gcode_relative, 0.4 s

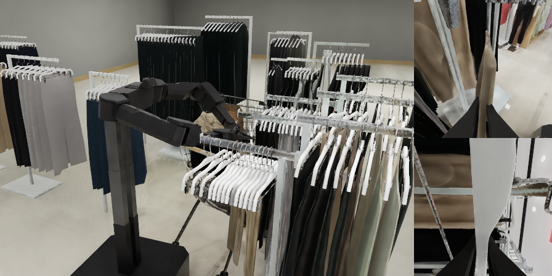R 628 7 1185, 99 10 0, 0 2 100, 13. L 516 243 1035, 55 -79 -27, -82 -57 1, 8. Camera 971 -1613 1793, -31 89 -34, 94 33 0

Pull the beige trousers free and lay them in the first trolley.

T1 G91 G1 X13.7 Y-9.5 Z0.9 A-0.2 B0.1 C-14.6 S0.0
T2 G91 G1 X0.0 Y0.0 Z0.0 A0.0 B0.0 C0.0 S0.0
